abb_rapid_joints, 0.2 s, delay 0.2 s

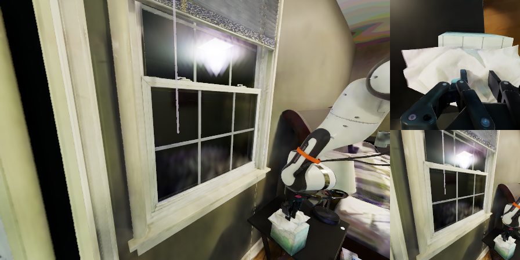R joints -34 2 -3 -160 3 163 -21, 294 -232 149, -1 1 -100, 35 94 0, 37. Camera 217 514 706, 70 -69 -20, -70 -71 0
MoveAbsJ [-34.1,2.3,-3.3,-160.4,3.5,163.0,-20.7], vmax, fine, tool0;
g_MoveTo 37.0;

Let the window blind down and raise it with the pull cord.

MoveAbsJ [-34.0,1.1,-3.4,-161.2,3.1,162.9,-20.3], vmax, fine, tool0;
g_MoveTo 37.1;
